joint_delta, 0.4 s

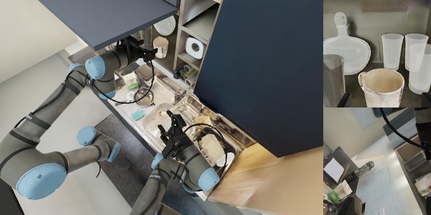R joints -72 -68 -136 8 147 -70, 320 -60 665, 22 97 -12, 57 -3 82, 88. L joints -73 -62 -116 -19 78 4, 509 218 784, 96 7 -26, 7 -100 0, 87. Camera 114 -256 1300, 33 33 -88, 71 -70 0

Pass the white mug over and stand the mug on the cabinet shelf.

done
